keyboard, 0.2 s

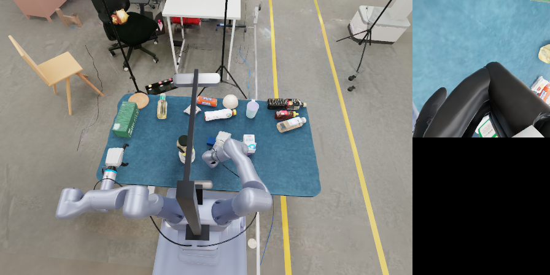R 85 1248 667, -32 94 11, 29 -1 96, 80, tips -23 82 131, -36 149 142, -32 79 89, -45 82 71, -59 81 57. L -451 1100 513, 28 85 45, 5 -48 88, 91, tips -1 76 137, 13 155 144, 18 81 91, 33 83 75, 50 82 65. Camera 1274, 0 87 50, 100 0 0

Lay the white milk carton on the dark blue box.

R> a1 r12 z7 L> z6
